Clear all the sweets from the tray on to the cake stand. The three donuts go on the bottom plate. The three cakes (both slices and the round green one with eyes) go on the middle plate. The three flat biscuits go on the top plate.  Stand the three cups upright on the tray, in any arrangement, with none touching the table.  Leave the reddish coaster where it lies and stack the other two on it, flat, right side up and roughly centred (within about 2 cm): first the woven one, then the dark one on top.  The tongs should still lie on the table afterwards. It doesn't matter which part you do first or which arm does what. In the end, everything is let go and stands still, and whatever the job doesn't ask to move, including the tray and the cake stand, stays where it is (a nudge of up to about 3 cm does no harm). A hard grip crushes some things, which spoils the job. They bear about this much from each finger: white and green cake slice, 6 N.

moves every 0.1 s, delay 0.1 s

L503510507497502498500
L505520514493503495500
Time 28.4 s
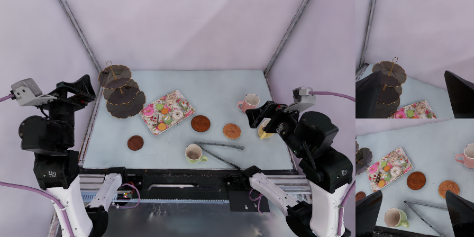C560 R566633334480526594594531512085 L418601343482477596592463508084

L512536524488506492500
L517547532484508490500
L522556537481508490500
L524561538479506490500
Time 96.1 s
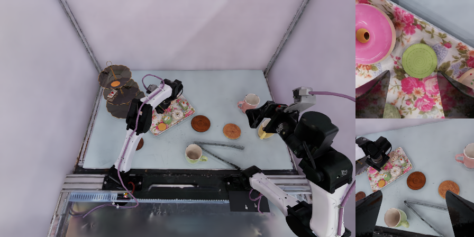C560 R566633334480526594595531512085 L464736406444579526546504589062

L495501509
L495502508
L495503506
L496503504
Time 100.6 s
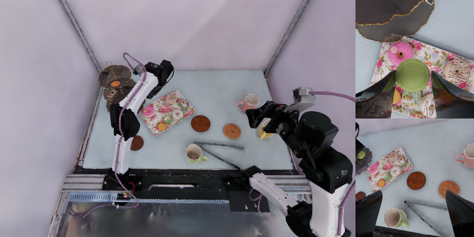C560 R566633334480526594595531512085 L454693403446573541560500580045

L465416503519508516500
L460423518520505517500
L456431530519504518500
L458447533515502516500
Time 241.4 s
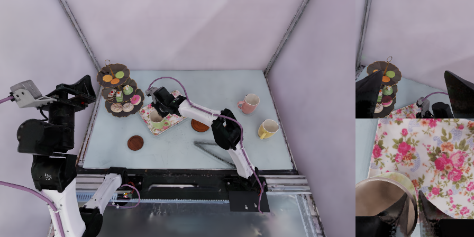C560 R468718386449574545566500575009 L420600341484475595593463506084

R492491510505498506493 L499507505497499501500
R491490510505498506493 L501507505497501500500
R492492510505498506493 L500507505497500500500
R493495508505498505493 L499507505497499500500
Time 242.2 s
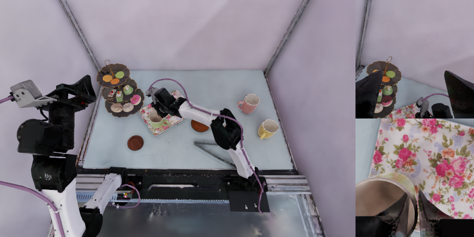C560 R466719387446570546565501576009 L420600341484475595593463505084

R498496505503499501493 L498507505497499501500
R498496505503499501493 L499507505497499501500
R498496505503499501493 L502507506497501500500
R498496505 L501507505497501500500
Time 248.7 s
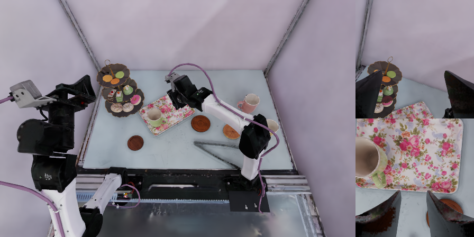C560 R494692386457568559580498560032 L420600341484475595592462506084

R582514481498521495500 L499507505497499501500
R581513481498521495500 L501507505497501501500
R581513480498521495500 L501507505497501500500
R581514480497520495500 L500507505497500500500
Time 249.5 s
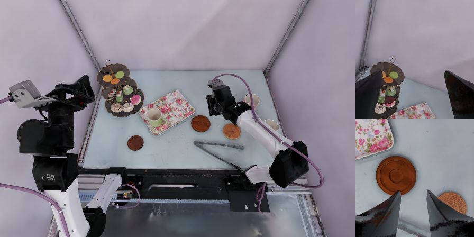C560 R542695379484568572597495525032 L419600341482475595593463507084

R581519473491521496500 L500507505497500500500
R581521471489520496500 L501507505497500500500
R579521469489519498500 L499507505497499499500
R575521468489518499500 L499507505497499500500
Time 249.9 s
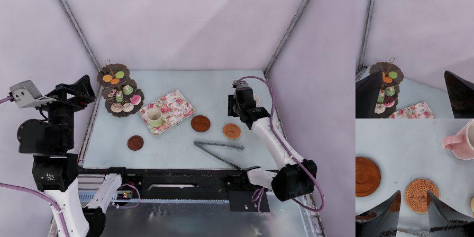C560 R568694377503566575600495500032 L419600341484475595593463506084

R571521467489517501500 L497507505497498500500
R567520467490516502500 L497507505497498500500
R564520467491515503500 L497507505497498500500
R562521466493515504500 L497507505497498500500
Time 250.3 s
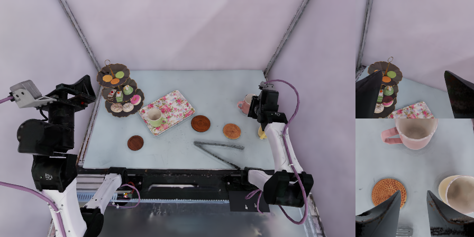C560 R594694372521566572597496475032 L420600341484475595593463506084

R558523465494514505500 L498507505497498500500
R555523467496513505500 L498507505497499501500
R545525472498509504500 L498507505497499501500
R536528478499507503500 L497507505497498501500
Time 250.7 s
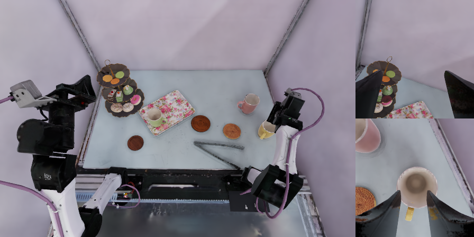C560 R618696363536566566589498454032 L419600341484475595592462506084

R519533486498502504500 L500507505497500501500
R507534493497499504500 L502507505497501500500
R497528498496497504500 L500507505497500500500
R494522498496497504500 L500507505497500500500
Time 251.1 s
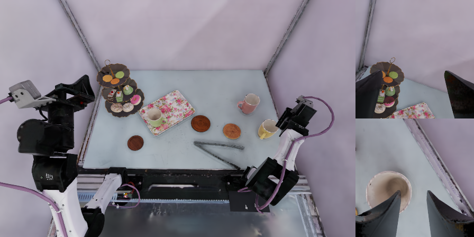C560 R627701359541565564585499447032 L419600341482475595593463507084

R492517497496497504500 L500507505497500500500
R491517495496497504500 L501507505497500500500
R490518494495497505500 L501507505497500500500
R490519493494498505500 L500507505497500500500
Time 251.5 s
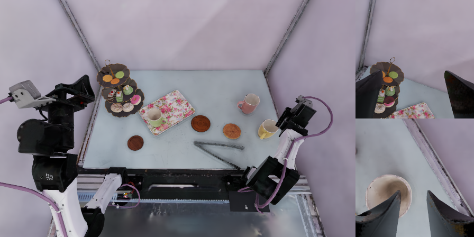C560 R628701360541563566586499448032 L419600341483475595593463507084

R490519493494498505500 L498507505497499501500
R490519492494498505500 L497507505497498501500
R490519492494498505500 L499507505497499501500
R490519492494498505500 L501507505497501501500
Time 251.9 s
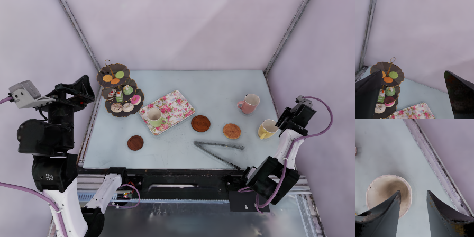C560 R628701360541563566586499449032 L419600341482475595592463507084

R490519492494498505500 L500507505497500501500
R490519492494499505500 L499507505497500500500
R491517493494499505500 L501507505497501500500
R493513494495499504500 L502507505497501500500
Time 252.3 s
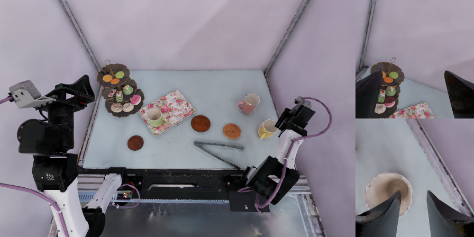C560 R627703359540565565586499449032 L419600341482475595593463508084

R494510495496499504500 L502507505497501500500
R494510495496499504500 L502507505497501500500
R494510495496499504500 L499507505497499500500
R494510495496499504500 L498507505497499500500
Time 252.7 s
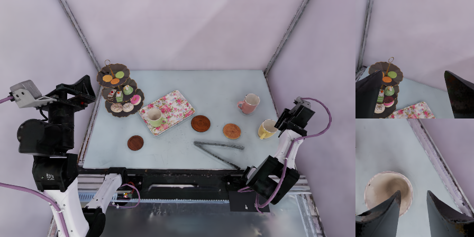C560 R627704359539565565586499449032 L419600341484475595593464506084

R494509495496500503500 L498507505497499500500
R494509495496500503500 L498507505497498500500
R494509495496500503500 L499507505497499500500
R495509494496500503500 L499507505497499500500
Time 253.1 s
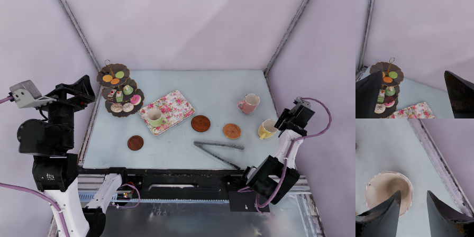C560 R627704359539565565586499450032 L419600341484475595593463506084

R495509494496500503500 L496507505497497500500
R495509494496500503500 L495507505497497500500
R495509494496500503500 L496507505497497501500
R495509494496500503500 L497507505497498501500
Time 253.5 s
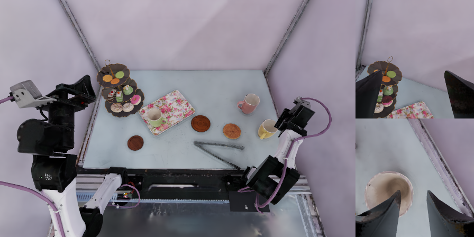C560 R627704359539565565586499450032 L420600341484475595592462506084

R495508494496500503500 L498507505497499501500
R496507496497500503500 L498507505497499501500
R498505497 L498507505497499501500
R499503498 L501507505497500500500
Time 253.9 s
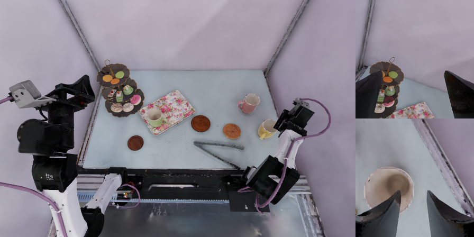C560 R626705358537568564586500450032 L419600341482475595593463507084

R499502499 L502507505497501500500
R499502500 L500507505497500500500
L498507505497499501500
L497507505497498500500
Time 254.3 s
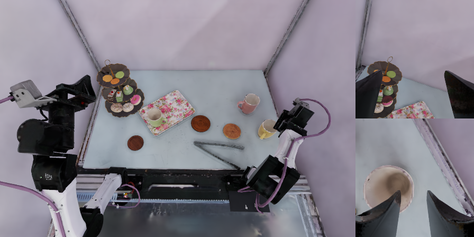C560 R626706358537568563586500450032 L419600341484475595593463506084

R500509503 L500507505497500500500
R501516505 L501507505497500500500
R502522507 L500507505497500500500
R505518509 L499507505497500500500
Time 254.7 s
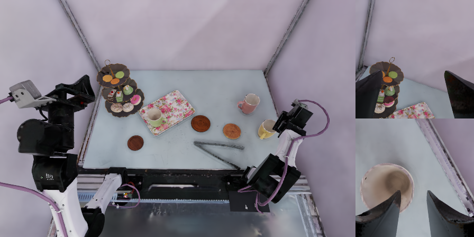C560 R625710357535571561586500450032 L419600341484475595593463506084

R507511511504500497500 L497507505497498501500
R507504512505500496500 L499507505497499500500
R506502511505500496500 L502507505497501500500
R506501510504500497500 L500507505497500500500
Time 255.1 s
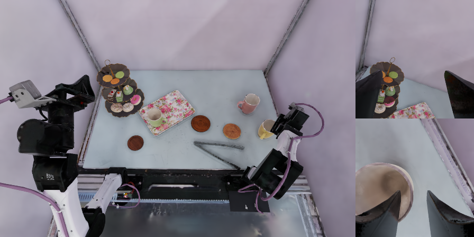C560 R626716358535571561586501450032 L419600341484475595593463506084

R505502510504500497500 L497507505497498500500
R504503509503500498500 L497507505497498500500
R503501508503500498500 L498507505497499500500
R502501507502500498500 L497507505497498500500
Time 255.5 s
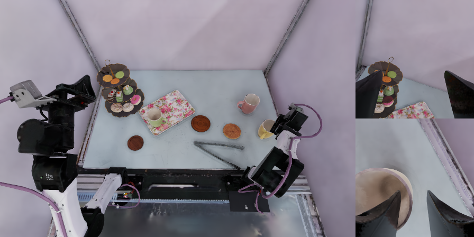C560 R627718359536570562586500450033 L419600341484475595593463506084

R502502506 L498507505497499500500
R501501505 L499507505497500500500
R501500504 L499507505497499500500
R501500503 L500507505497500500500
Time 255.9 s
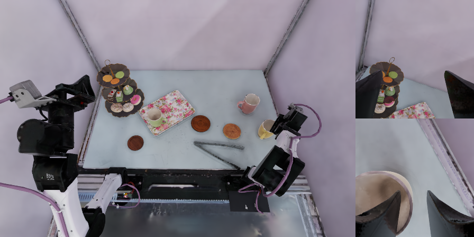C560 R627718360536570562587500450033 L419600341482475595593463508084

R501499503 L502507505497501500500
R501499503 L499507505497499500500
R501499503 L498507505497499500500
R501499503 L498507505497499500500
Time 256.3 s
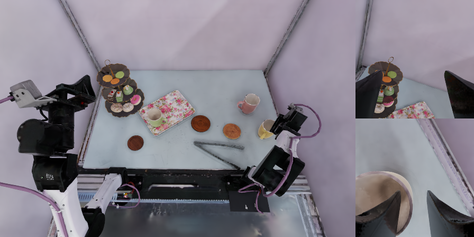C560 R627718360536569562587500450033 L419600341484475595593463506084

R501499503 L498507505497499500500
R500499503 L499507505497499500500
R500499503 L500507505497500500500
R501498502 L500507505497500500500
